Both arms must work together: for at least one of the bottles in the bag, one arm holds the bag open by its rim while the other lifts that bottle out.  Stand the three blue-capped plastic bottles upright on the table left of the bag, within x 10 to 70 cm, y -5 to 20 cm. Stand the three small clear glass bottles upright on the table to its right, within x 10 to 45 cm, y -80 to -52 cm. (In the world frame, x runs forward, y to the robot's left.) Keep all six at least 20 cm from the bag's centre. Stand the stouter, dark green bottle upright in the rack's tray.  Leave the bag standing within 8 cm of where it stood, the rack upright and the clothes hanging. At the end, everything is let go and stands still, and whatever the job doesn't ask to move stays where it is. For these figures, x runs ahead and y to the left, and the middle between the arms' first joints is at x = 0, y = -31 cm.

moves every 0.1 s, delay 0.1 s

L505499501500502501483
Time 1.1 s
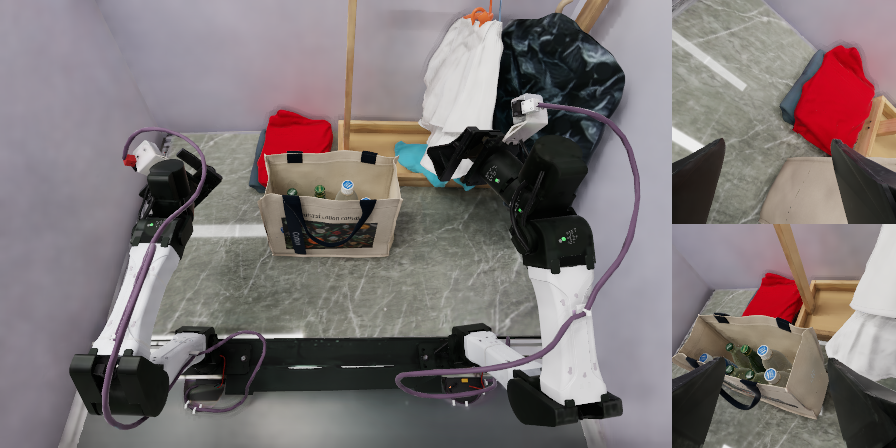C560 R554629369462514591589532532087 L421676385474541588574450545087

L510497502500504502483
L525493504499511504471
L538489506499517507482
L552483509499523511487
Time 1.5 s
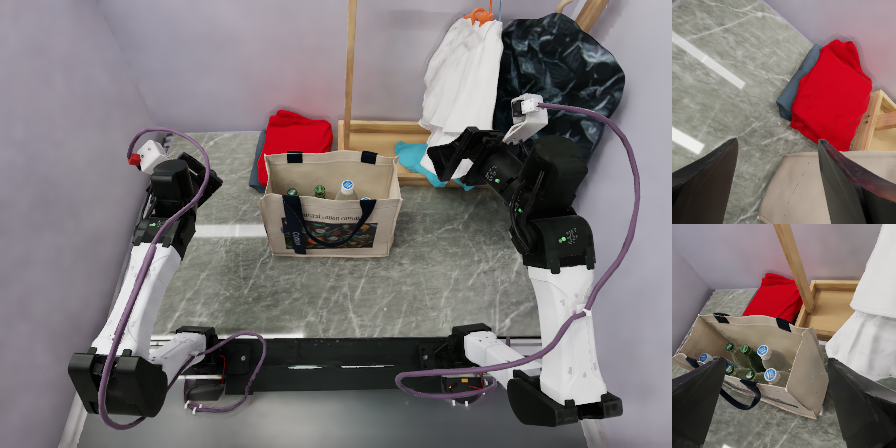C560 R554629369462514591589532532087 L426677385479542588578452541054

L559475511501527512500
L564470511502529513500
L565471510502530514500
L566473509502530514500
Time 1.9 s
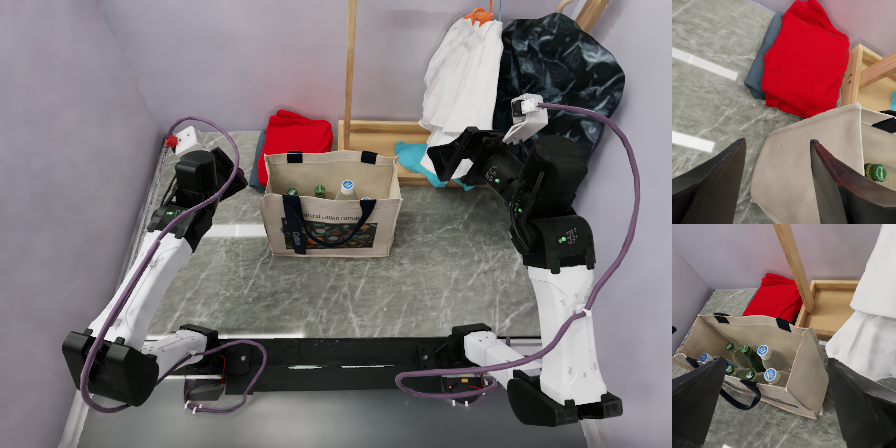C560 R554629369462514591589532532087 L446673388500542591591462518053

L566476509502531515500
L566481508502531514500
L567485507502531514500
L568494506501531514500
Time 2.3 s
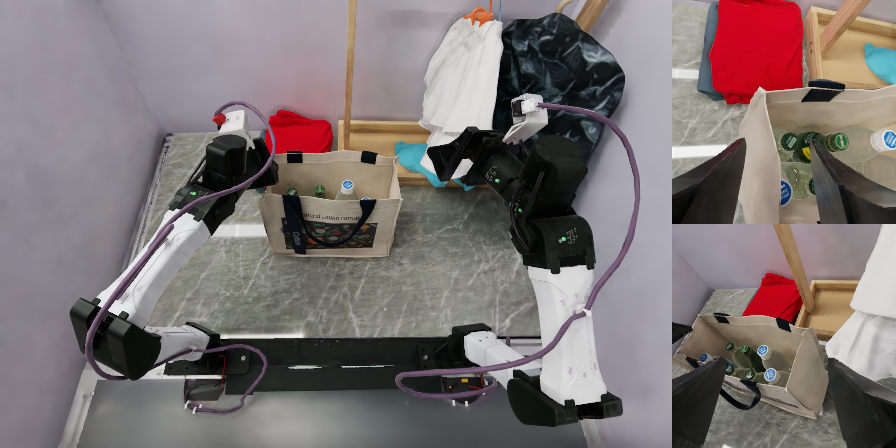C560 R554629369462514591589532532087 L466669391522544587596474490053

L568501506501532513500
L568508505501532513500
L567512505501532512500
L568513504502533511500
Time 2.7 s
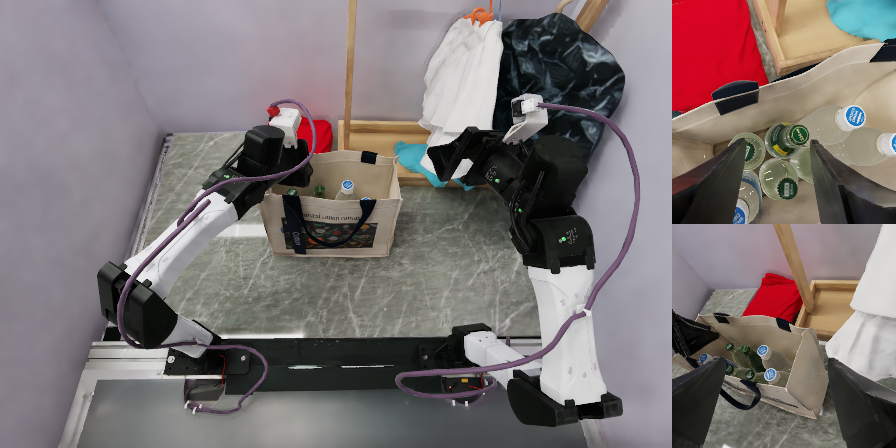C560 R554629369462514591589532532087 L487675393540551576591485462053

L569513505503533510500
L562512504504532509500
L557512503504531508500
L542509501504527507500
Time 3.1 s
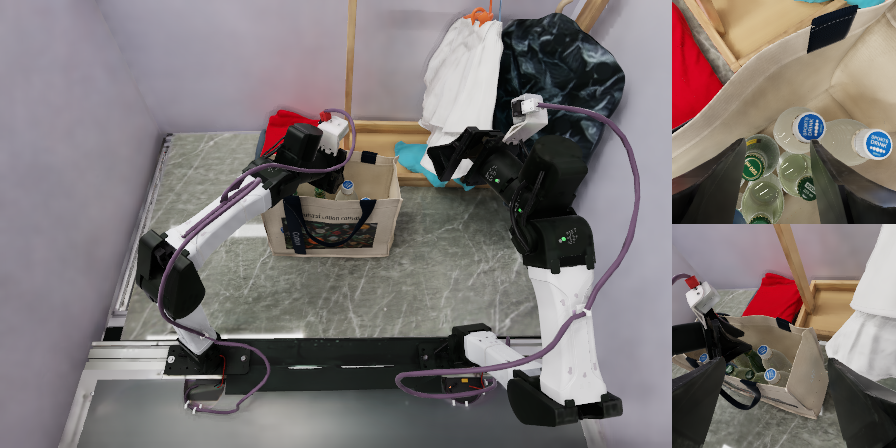C560 R554629369462514591589532532087 L506684395554558561578493437053

L532506501504524506500
L519500499504519504500
L512496498503515502500
L508492498503511500500
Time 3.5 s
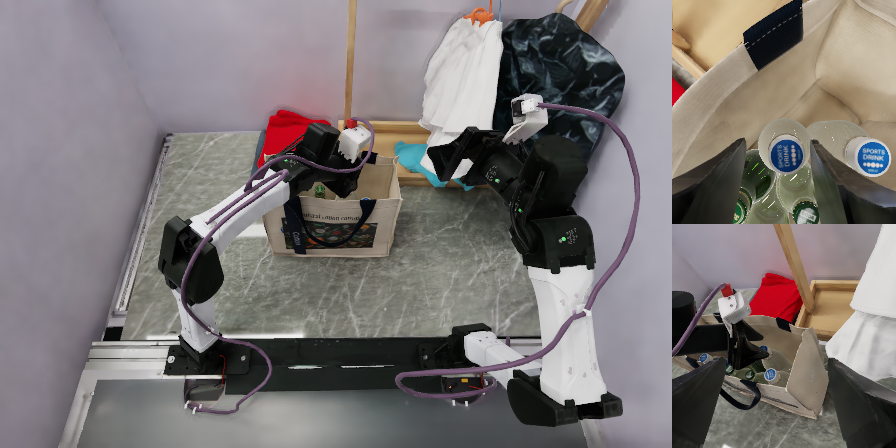C560 R554629369462514591589532532087 L512689394561562550565498424053

L506489499503508499500
L506489501503505499500
L506489501503504498500
L506489502503503498500
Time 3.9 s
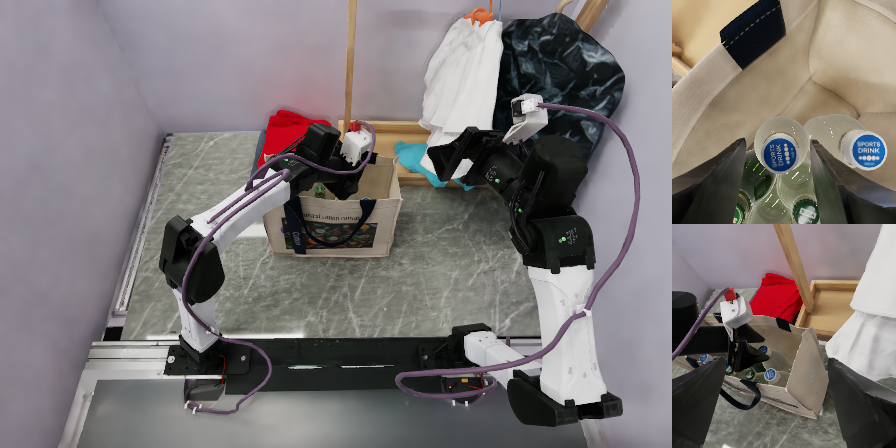C560 R554629369462514591589532532087 L512689394562562548562499422053

L505489502502503498500
L505490502502503498500
L504493501
L502498500
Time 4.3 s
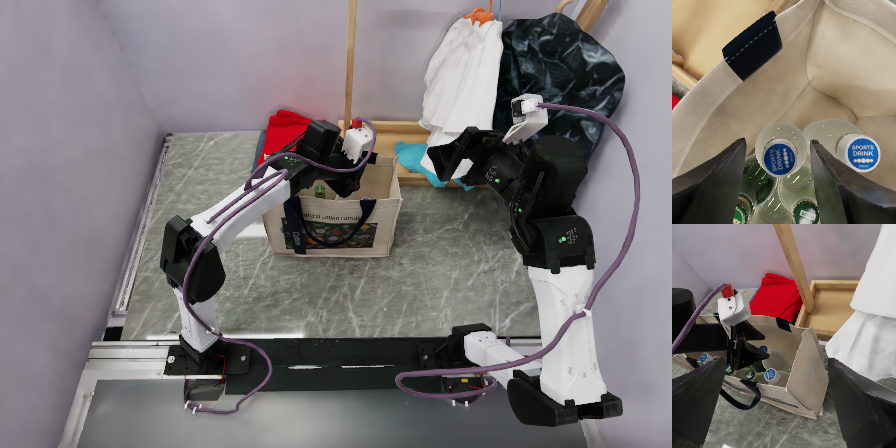C560 R554629369462514591589532532087 L514686394565559548560499420053

hold
hold
hold
hold
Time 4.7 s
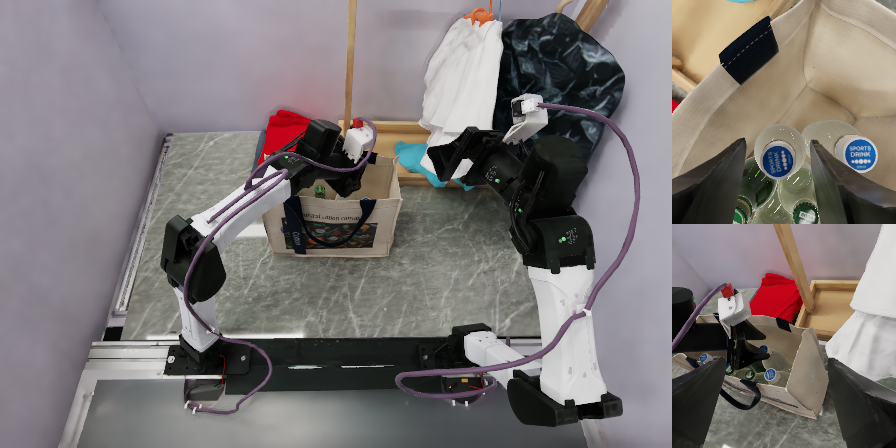C560 R554629369462514591589532532087 L514686394565560547560499420053

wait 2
L497506499
L495513498
L494523497
L493530496
L494521498
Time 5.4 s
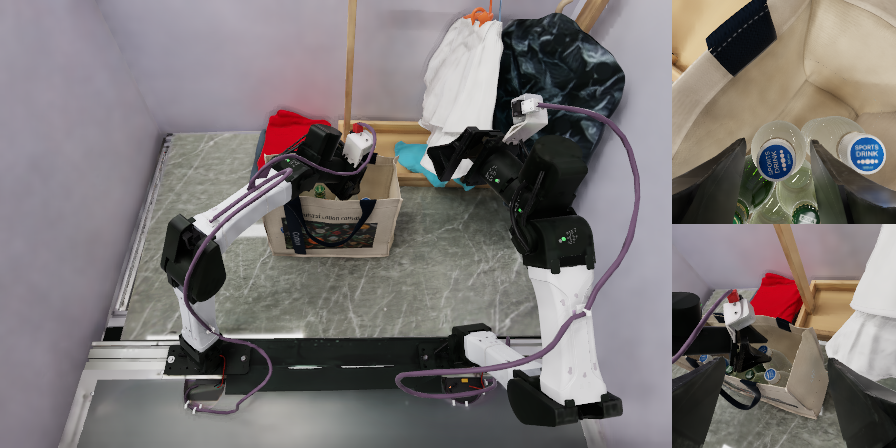C560 R554629369462514591589532532087 L513694393563563545559498420053

L496507501504499497500
L498494504506499496491
L498490503505499496491
L497490501504499497493
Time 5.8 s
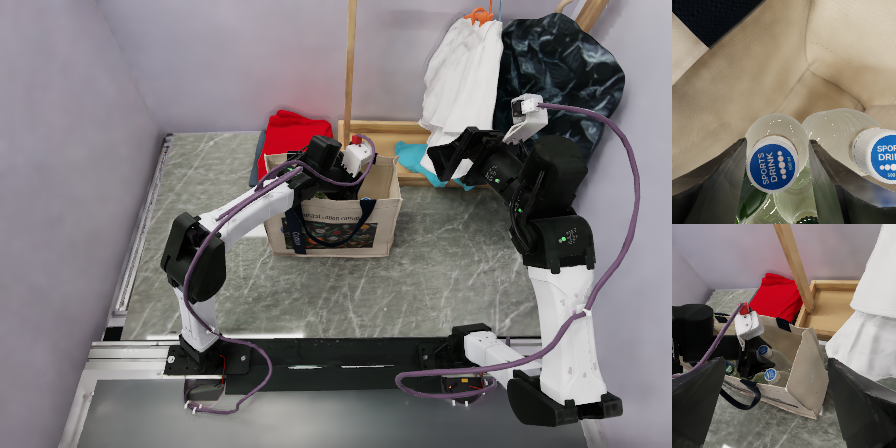C560 R554629369462514591589532532087 L513699393563563545559498420048

L496490501504499497500
L496490501504499497500
L496490500504499497500
L497490501504499497460
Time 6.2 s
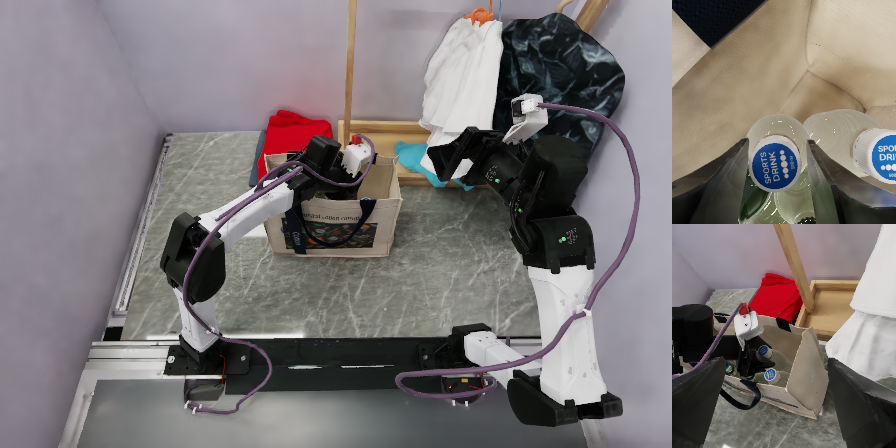C560 R554629369462514591589532532087 L513699393564562546559498420047

L497490501503499498490
L498490502502499498460
L499491502502499499460
L499491502502499499460
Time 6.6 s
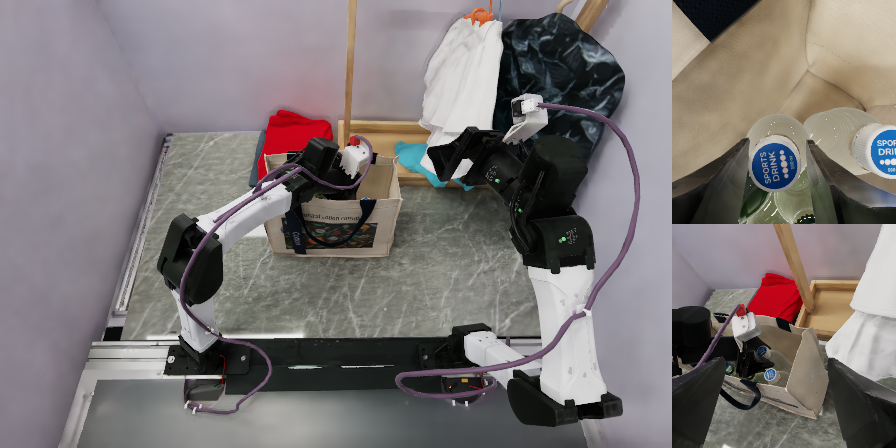C560 R554629369462514591589532532087 L512698393564561546559498420046

L499486502
L499482502503499498490
L500474503503498498490
L501467504504497497490
L502467504504498497490
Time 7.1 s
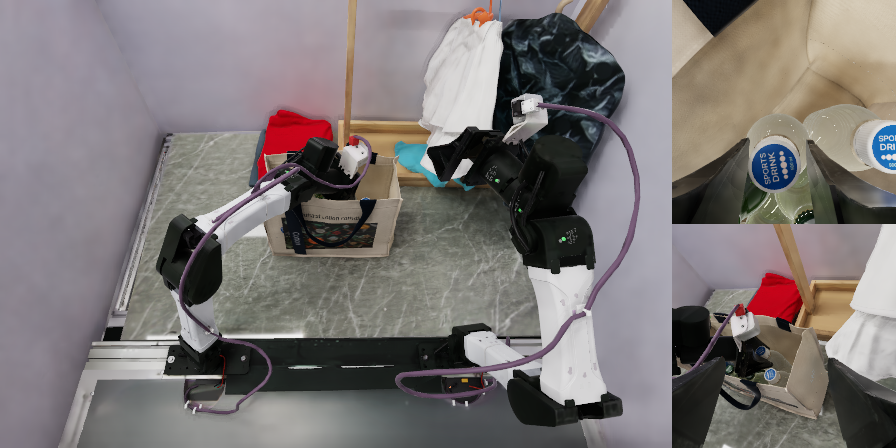C560 R554629369462514591589532532087 L511698392563563546560498420046

L503468506505498496490
L505469506506498495490
L506470506506498495490
L506470506506499495490
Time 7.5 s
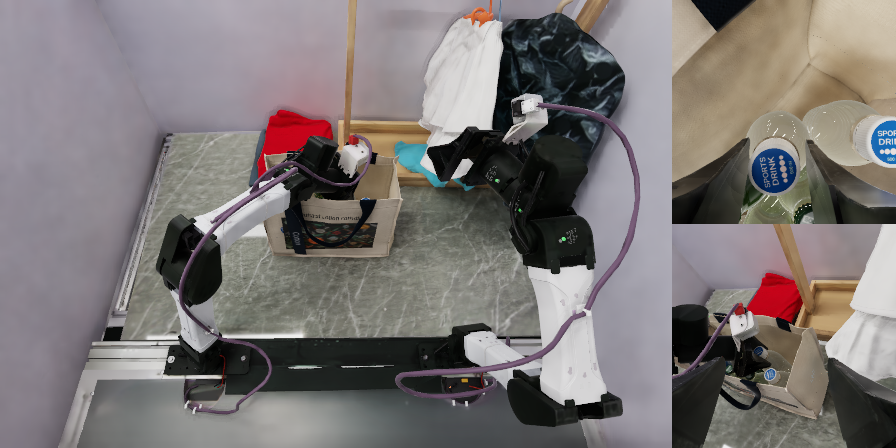C560 R554629369462514591589532532087 L511698392562564546560498420046

L505470506506499495490
L506471506506499495490
L506475506506499495490
L505483505504499496490
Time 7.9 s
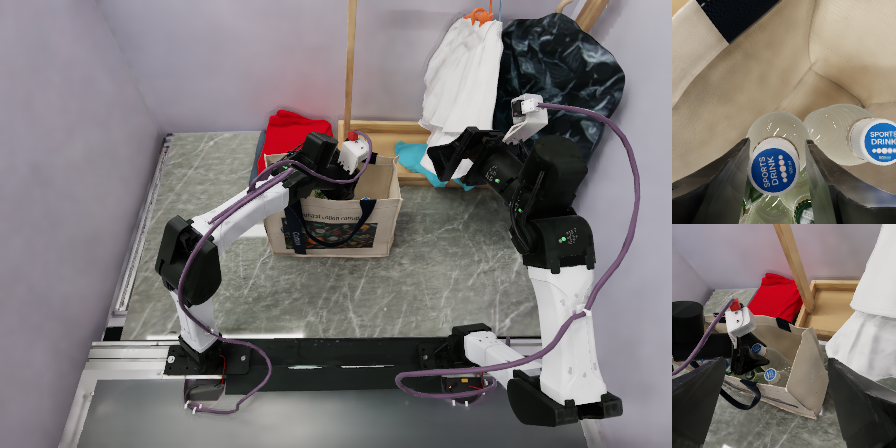C560 R554629369462514591589532532087 L511693393563561548561499421045

L505491504503500497490
L504500502501500499461
L500500500500500500470
L500500500500500500471
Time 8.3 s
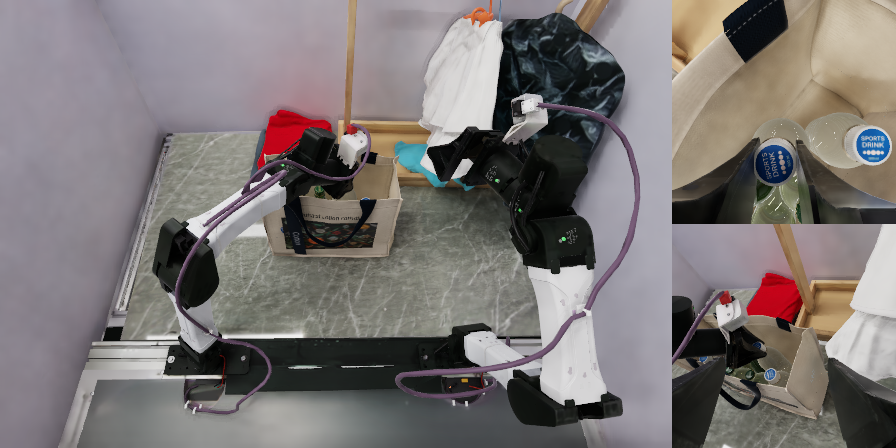C560 R554629369462514591589532532087 L511689393563559550562500422030

L500500500500500500471
hold
L501494500500500499490
L501487500501499498490
L501468500502497496490
L500451501503495494490
R495503502500498499479 L496430498504493492490
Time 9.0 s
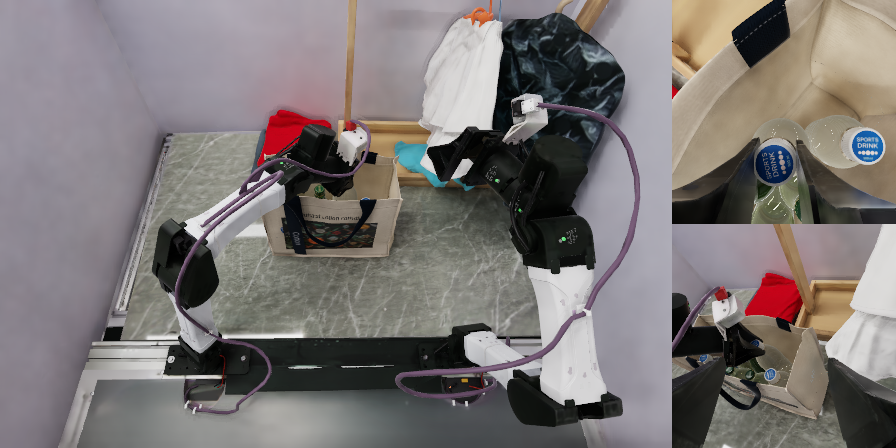C560 R554629369462514591589532532087 L511684394563557552564499423030

R491506504499496498479 L491416496505491491490
R477516510498491495464 L483413490505489492490
R465525515498486492479 L477416485503488493490
R451536522498481488485 L469428477500488494490
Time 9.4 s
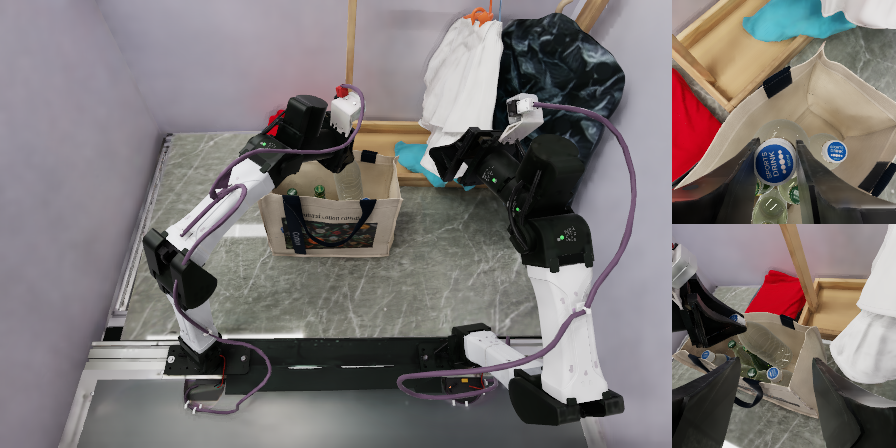C560 R550631370457517589588531537048 L508653393564544562570497429030

R445542527498479486500 L464442473497488497490
R441542529500478486500 L454458473496487500490
R439540527502477486500 L446467476497486502490
R439540525503477487500 L438475480499485503490
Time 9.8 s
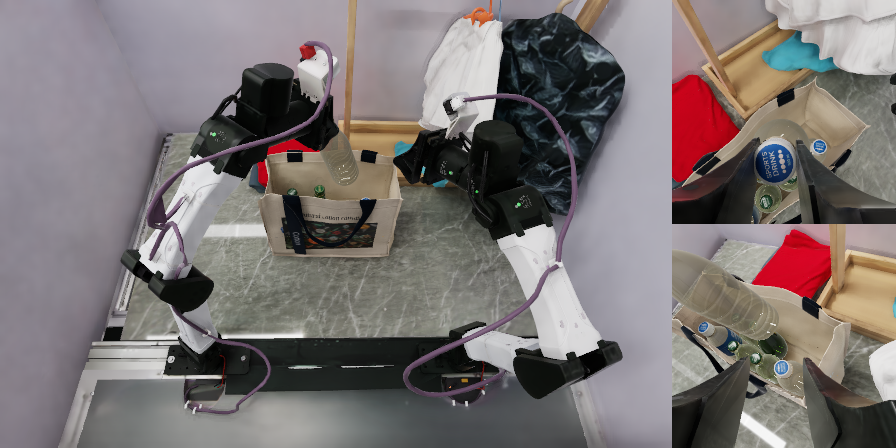C560 R532648379443532575582524552047 L497628384561536571577495436030

R438535522505476488500 L430477484501484504490
R437535522506475488500 L427476488504483503490
R437536523506475489500 L428472490508483501490
R436533522507475490500 L430481495507484503490
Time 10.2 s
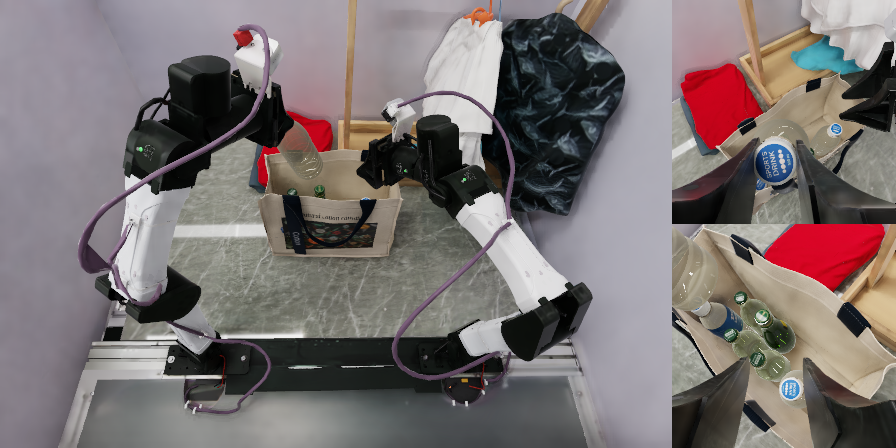C560 R514665386432544559571516569047 L473616376549531582586496450030

R436528521508475492500 L431491501505484505490
R440524517509476493500 L435515516496484509490
R444524514509477494500 L441537530487484511490
R456521508509479495500 L454562545479487510490
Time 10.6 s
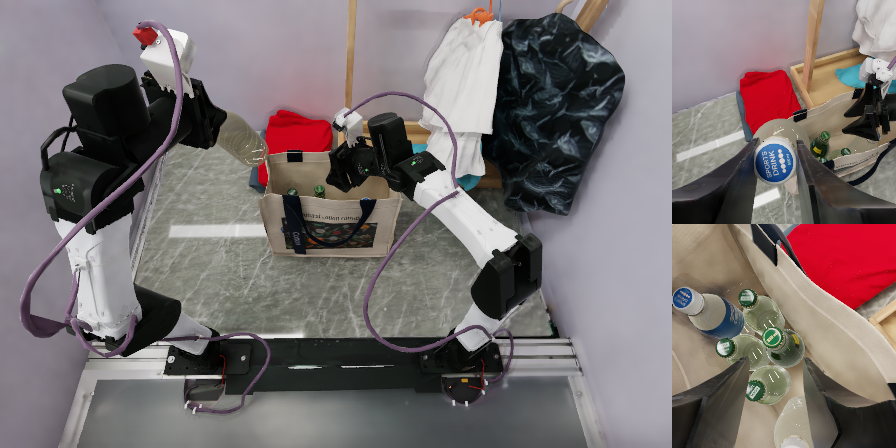C560 R495681392426552542554508584047 L444610371525526593596501474030

R466519504508482496500 L463579555474490508490
R478510500508485498500 L471591563473493506490
R486503500507488499500 L474593564476494504490
R490494500507491501500 L475585564485494502490
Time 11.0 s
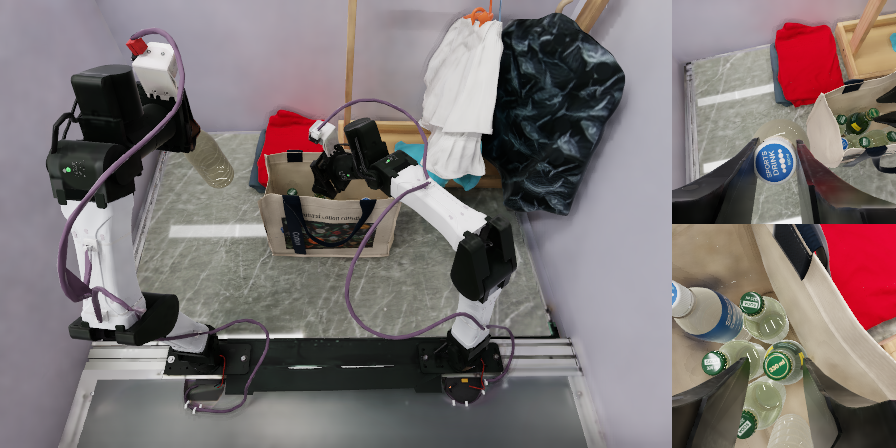C560 R491689393424555535545504589047 L433631380512550586599501486030

R491491500506494502500 L474577563492494501490
R492490500505495503500 L473571560497494501490
R492491500504496503500 L473566557500494501490
R492491499503496503500 L475562553502494501490
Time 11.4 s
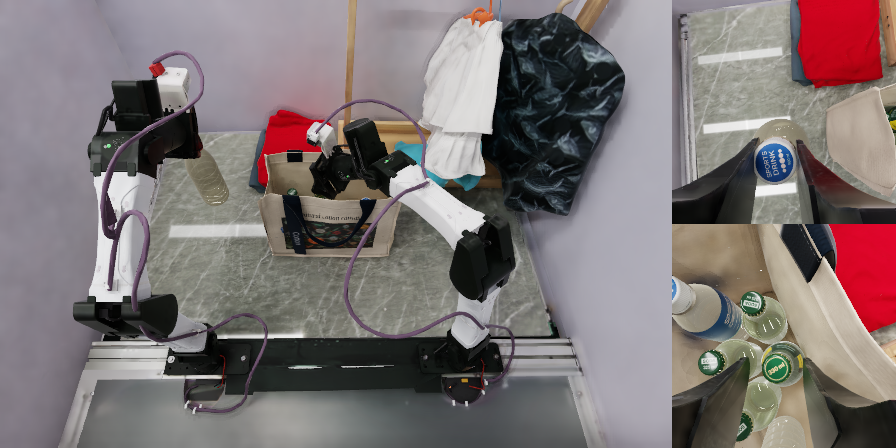C560 R490688393424555535543502590047 L425654393504559580600500495030

R492492499503496502500 L477562548503494501490
R493492499503497502500 L480560540502494501490
R494493500502498502500 L483559534501493501490
R496497500 L487555526499494500490
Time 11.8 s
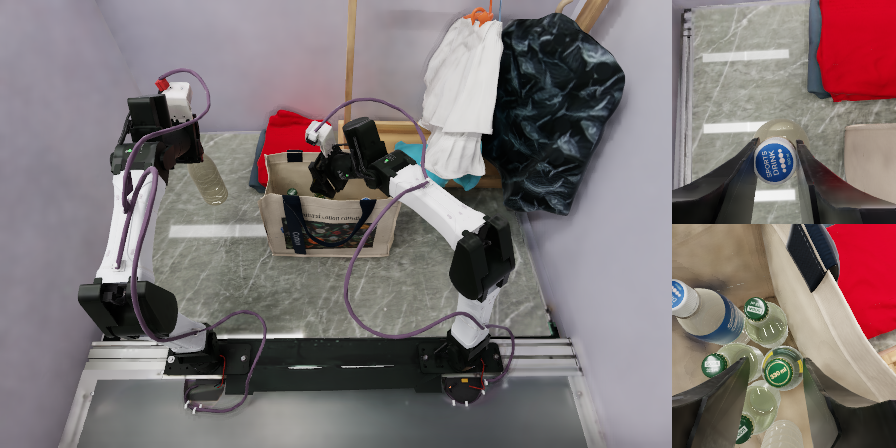C560 R489687393422552534540501592047 L420669401499558581600501500030

L490553520498494500490
L492548515496495499490
L494546510494496499490
L495538508494497499490
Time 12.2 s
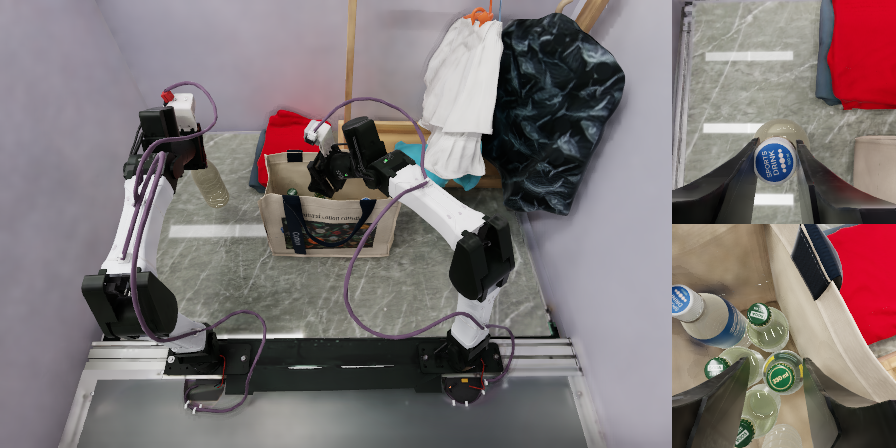C560 R488686393421552533540501592047 L419677404497558582600500504030

L495534508495498500490
L496532507494498500490
L496532507494498500490
L496532506494498500490
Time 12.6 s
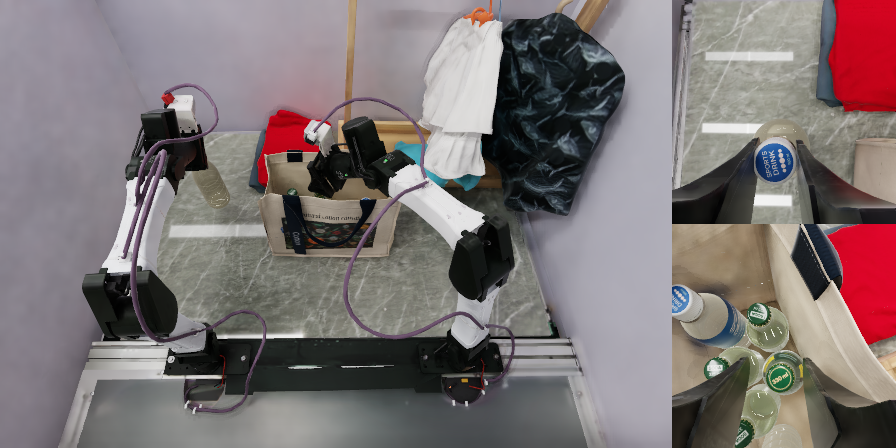C560 R488686393421552533540501592047 L418677404496557582600500505030

L496532506494499500490
L497530505494499500490
L497524504494499500490
L498513502496499500490
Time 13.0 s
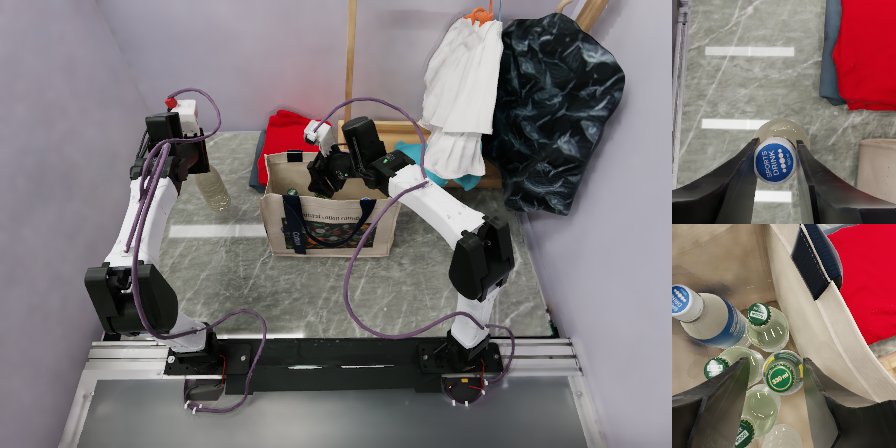C560 R488686393421552533540501592047 L418685406495561579600500506030

L499501500
L499495499
L500495499
L500495499
L500495499
L500495499
L500495499
L500495499
L501495499
L501495499
L500494500504500500490
L500493502507499500490
L500503501506499500490
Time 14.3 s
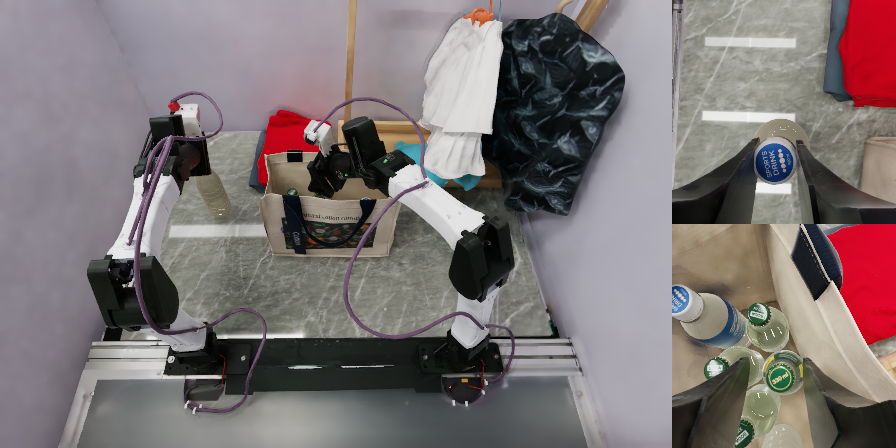C560 R488686393421552533540501592047 L417686406495562578600500507030

L500515500504499500490
L500524498500499500490
L500528497
L500521498
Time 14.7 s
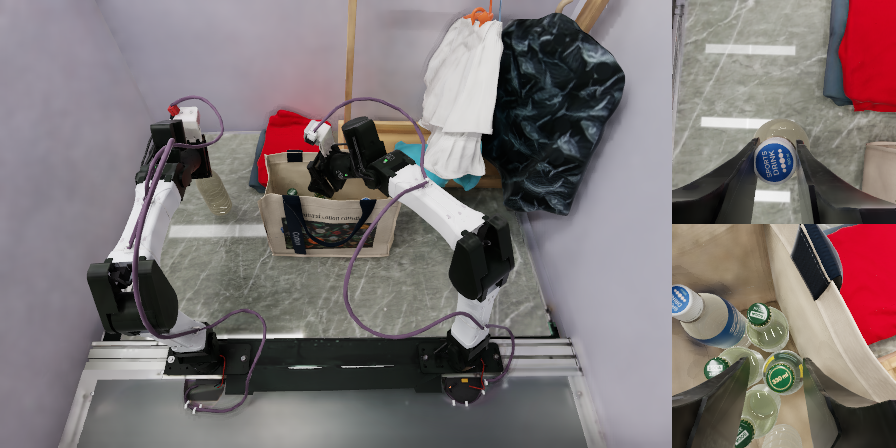C560 R488686393421552533540501592047 L417690405494561579600500507030

L500513500
L500506501
L500504502
L500505501
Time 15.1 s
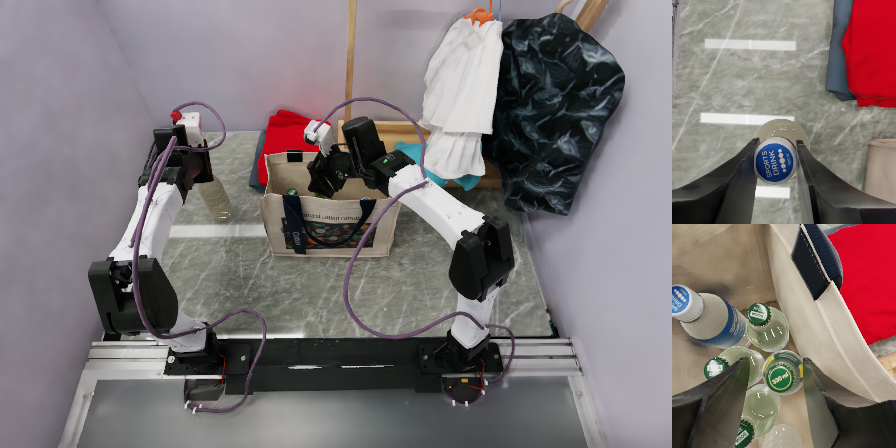C560 R488686393421552533540501592047 L417691405494561579600500508030

L500506500
L500506499
L500504499
hold
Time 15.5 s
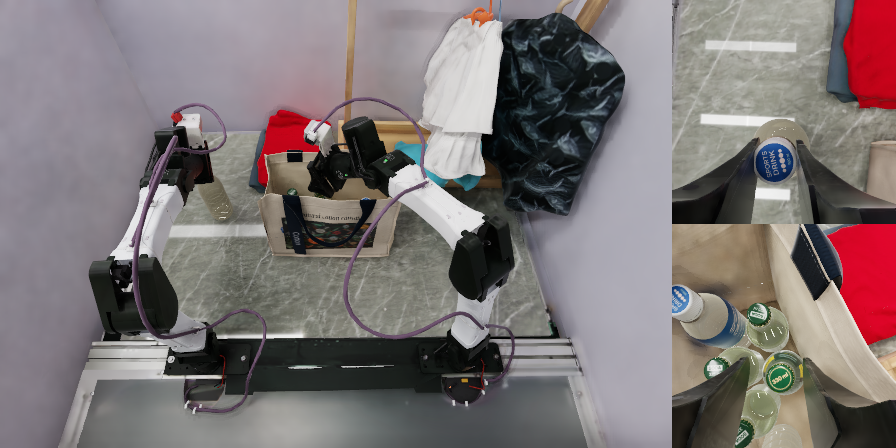C560 R488686393421552534540501592047 L417693405494561579600500508030

hold
L501498500
hold
hold
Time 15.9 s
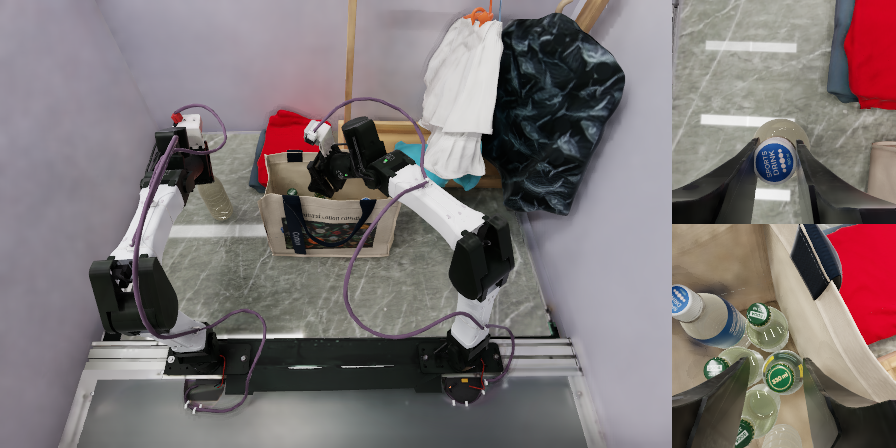C560 R488686393421552534540501592047 L417693406494560580600500508030

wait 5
R501506499
R503512499
R503525499
R504537499500500499500
R504538500
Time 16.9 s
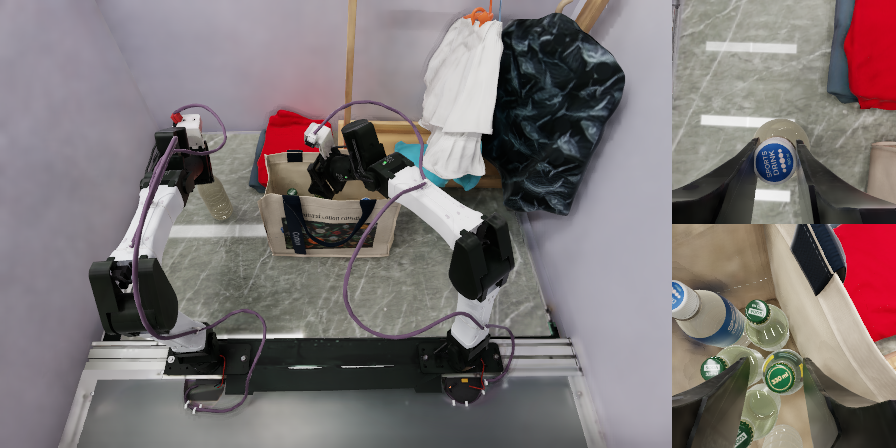C560 R489692392422553533540502592047 L417692405493560580600500508030

R503530502
R501518504504500502500
R500513505504499502500
R500508504504499501491 L500501500499500500527
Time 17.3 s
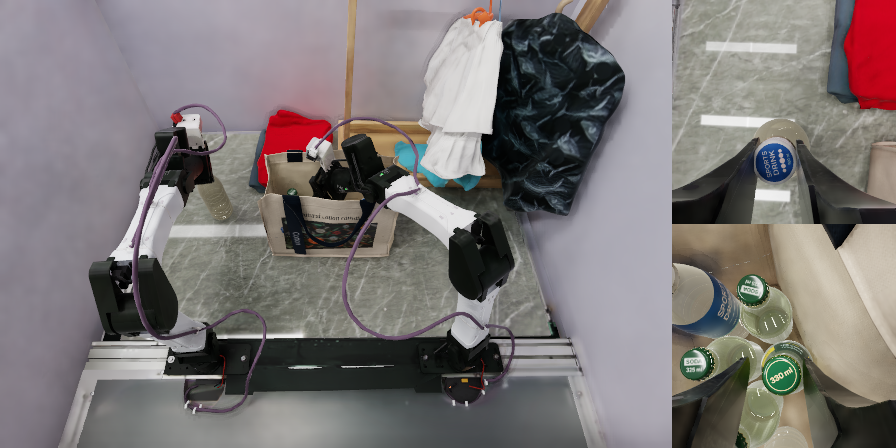C560 R489700391422554532540502592047 L417692405493560580600500508030

R501506503503499501491 L500500500499500500527
R501507501502499500493 L500501500499500500525
R502509501 L500508497495500500500
R502509500 L500518496492500499500
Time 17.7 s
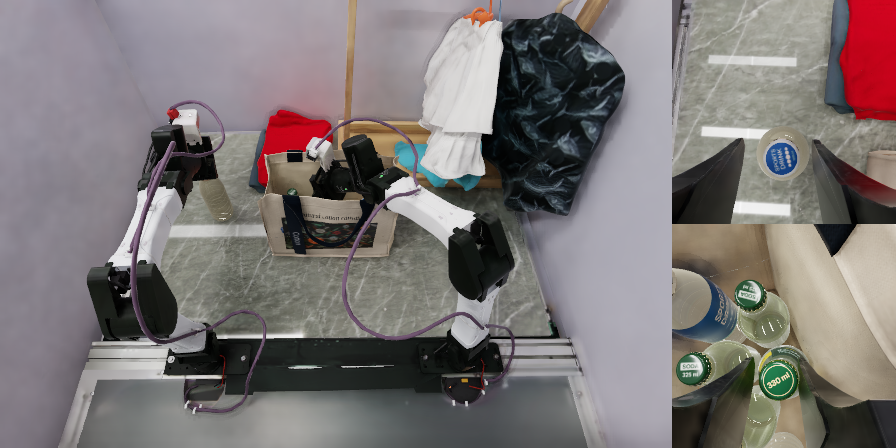C560 R488699392422552533540501592039 L417687406493554584600500508056

R503509501 L500522496490500499500
R503508500 L500522496491500499500
R501505500501499500461 L501520496491500499500
R500501500501499500461 L501514496494500500500
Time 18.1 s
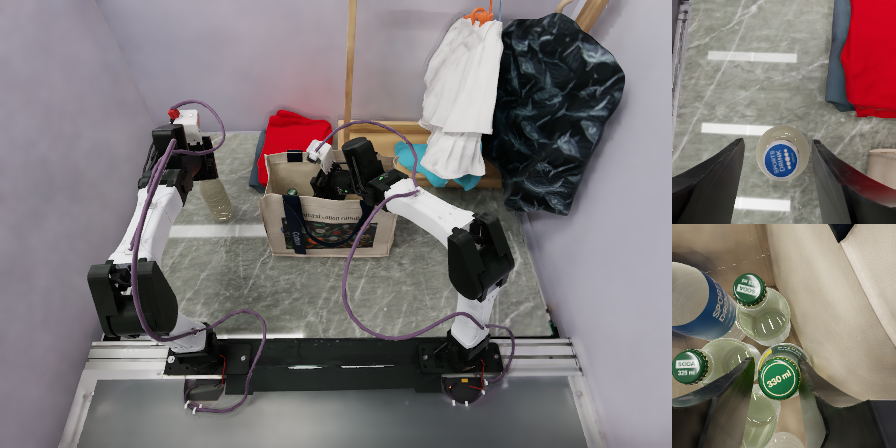C560 R489701392422552534540500592027 L417691406493558581600500508056

R499501499500499500473 L500506497
R500501499500500500473
R500500499500499500473 L499497500
R500496499 L500497501
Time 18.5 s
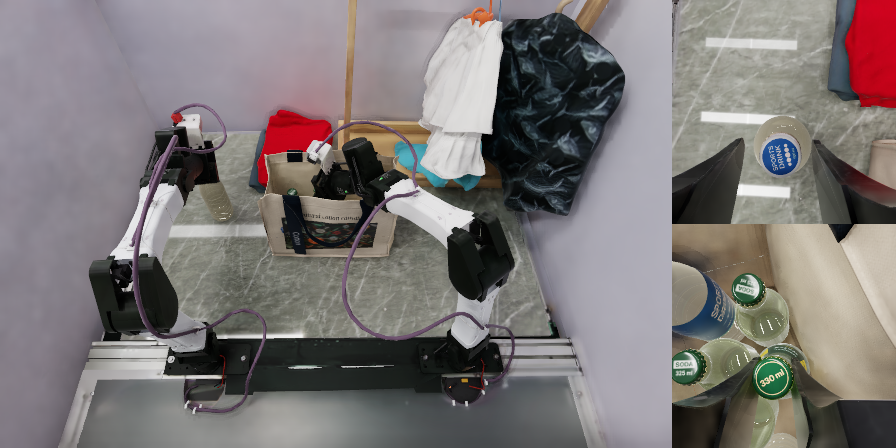C560 R489701392422552534539500592027 L417693405493561579600500509056

R500491500501500500490 L500497501
R500483500502501500490 L500497501
R500475500 L499497501
R501475501 L500497501
R502476502502502500490 L500497501
R501476503503502501490 L500497501
R500475503503502502490 L500498501
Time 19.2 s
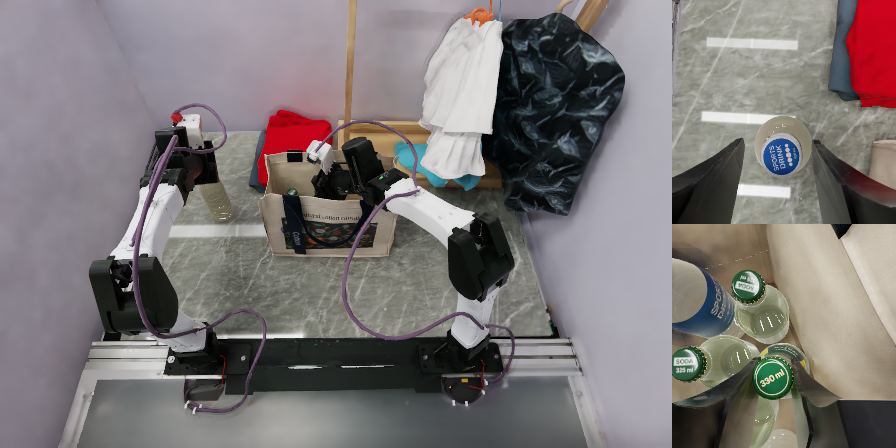C560 R489701392422554533539500592027 L417693405493561579600500509056

R500476503503502502490 L500498501
R500476503503502502490 L500498501
R499476503503502502490 L500498501
R498477502503501503490
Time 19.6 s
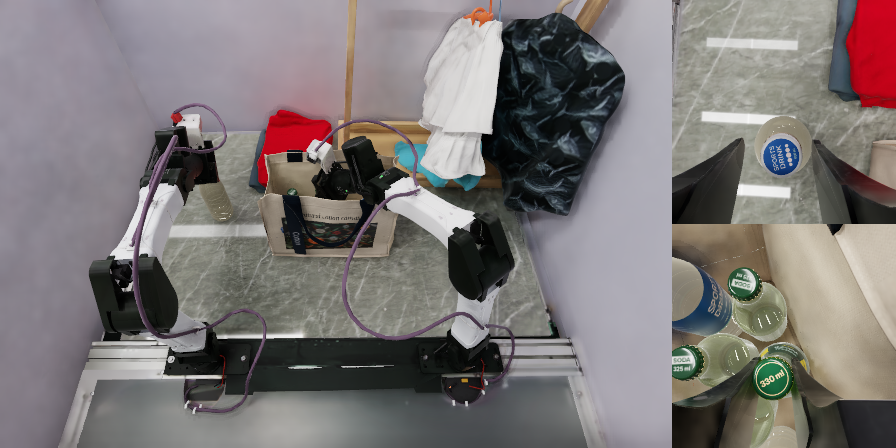C560 R490701392425556535541499591027 L417693405493561579600500509056

R496477502504500504490 L500498501
R495480501504499505490 L500498500
R495482501504499505490
R495482501504499505490
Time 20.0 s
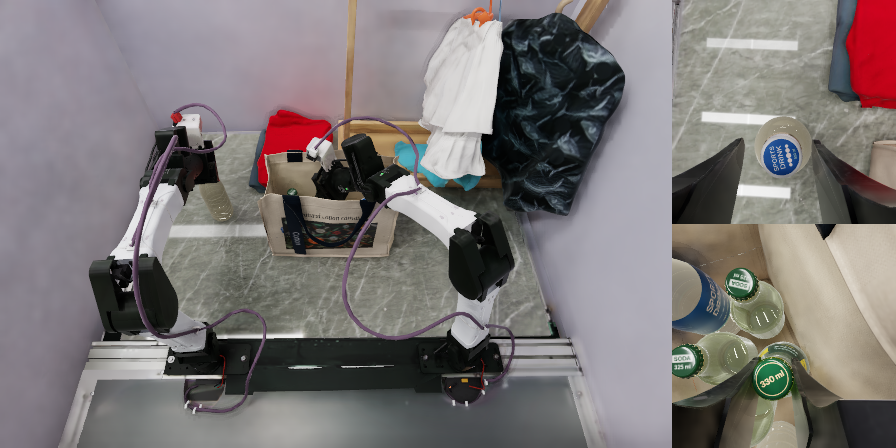C560 R491699392425556535542500591027 L417692405493561579600500509056

R496483501504499505490
R496483501504499505490
R496484501504499504490
R496487502504499504490
R496492503503499503490
R496497504502499502490
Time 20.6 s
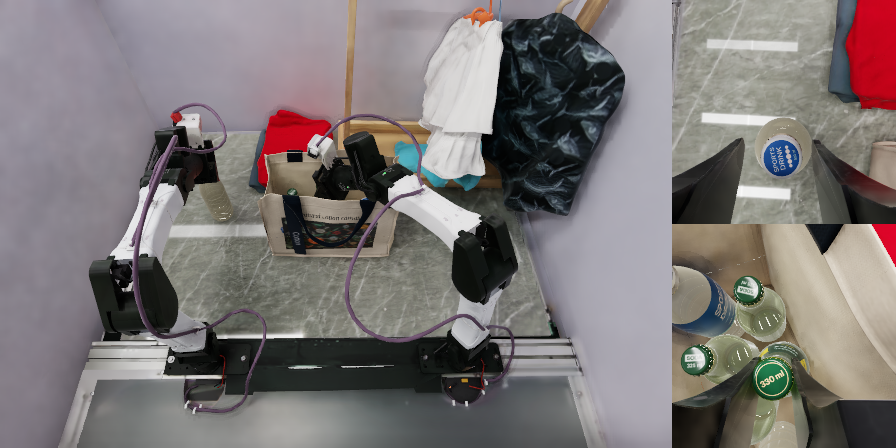C560 R490695392423553536542499591027 L417692405493561579600500509056

R497500503
R499501503
R499502503
R500502503
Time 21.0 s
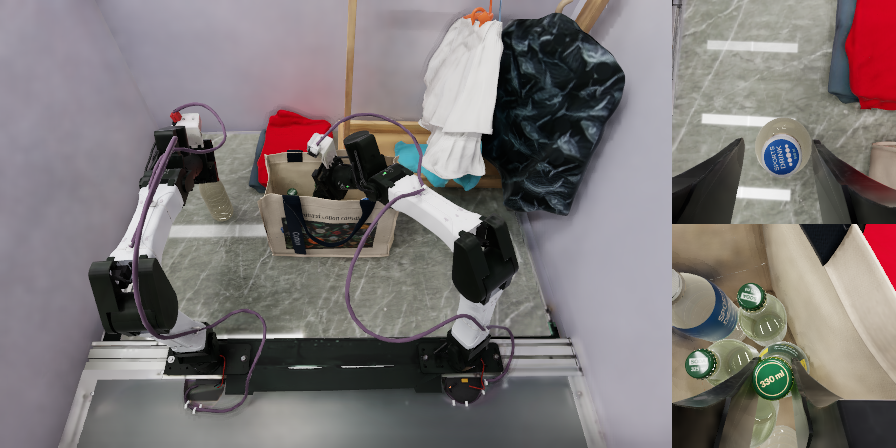C560 R490695392422552535541499591027 L417692405493560580600500509056

R500502503
R500502503
R500502503
R500503503
R500503503
R500504502
R500504502
R500497503501501499490 L500496500500503500500
R501490503502502499490 L500491500500505500500
R503471503503504500490 L506476499501512500500
R506455504504506501490 L512461498501519499500
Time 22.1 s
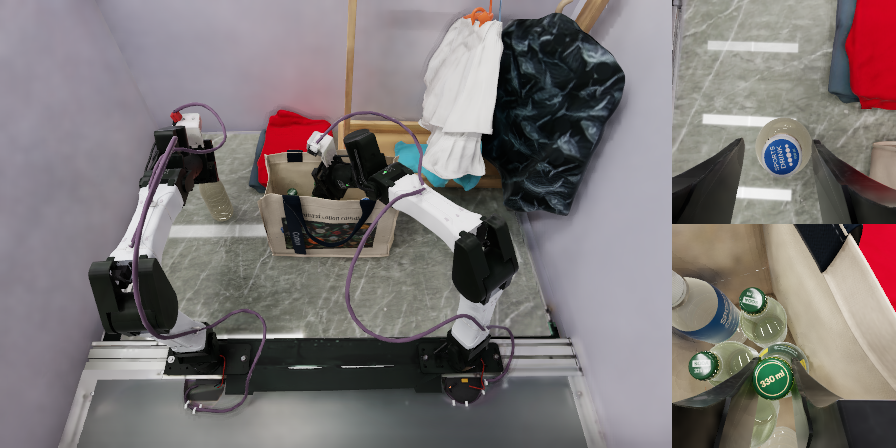C560 R489692392422551535541499591027 L417691405494560580600501507056

R513434501505510502490 L527453494501527499500
R519419498506513503490 L541456489500533498500
R526407494507516505490 L557469482496538498500
R533400490506518505490 L565478477494540498500
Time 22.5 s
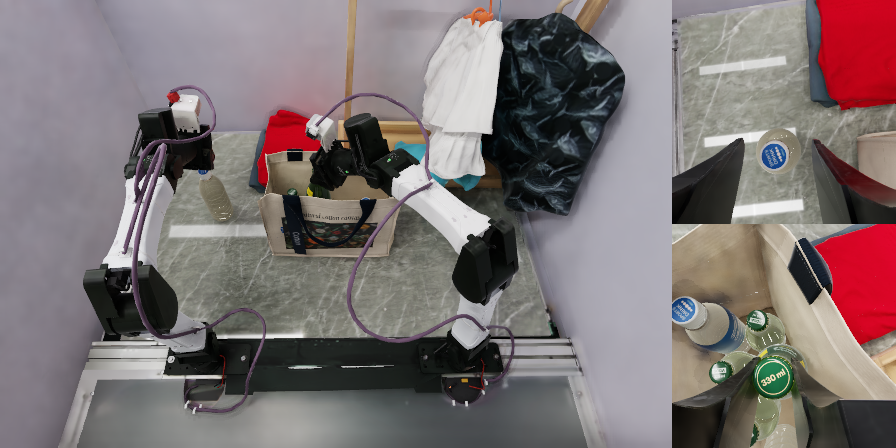C560 R489675393422547541546499589028 L423675406512556582599502485056

R541401487505520505490 L573481476494541498495
R545409485501521505490 L573485476494541498495
R552426483497522505490 L572492477494541498500
R558442482493523503490 L571498478493541498500
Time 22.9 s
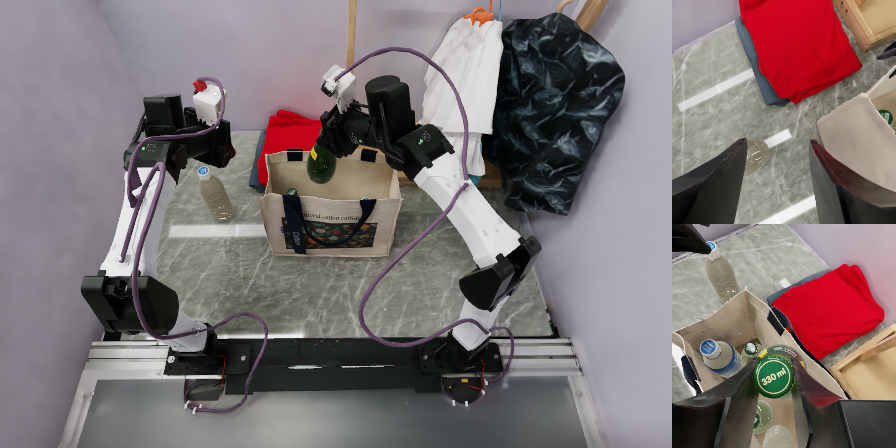C560 R497640392425532558559493580027 L443664401540554574587503451051

R565455489493525502490 L572505478492540499500
R569461496495527502490 L573508477492540499500
R567474515498527502490 L572513476493540499500
R563489532499527501490 L571517476493540498500
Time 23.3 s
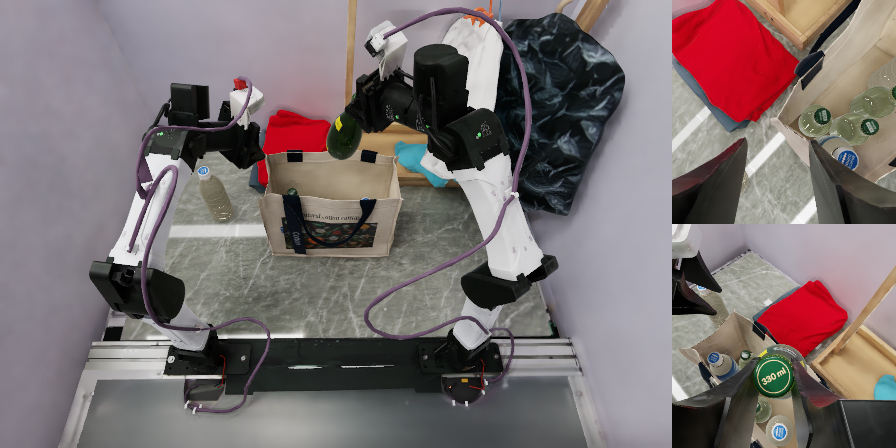C560 R514616388435522573574495567027 L463663396563556554564503423051

R554513554497526499490 L569522476493539498500
R546530570495526497490 L569523476493539498500
R532551578491523496490 L569525474493539498500
R522560581489522496490 L569525473494539497500
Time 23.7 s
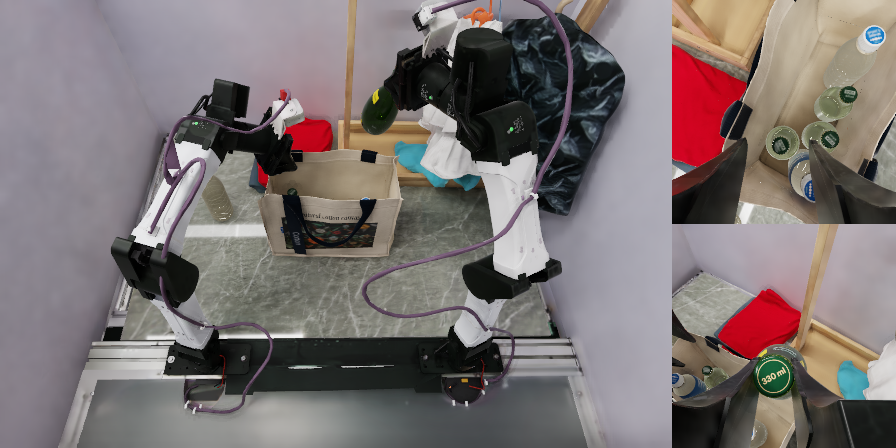C560 R530617402454522586587495549027 L484667392577558529534501406051

R513568575488520497490 L567527471494539496500
R508572569487519498490 L566529470494538496500
R505575561487519499490 L560529469494537495500
R504577557488519499490 L554529469494535495500
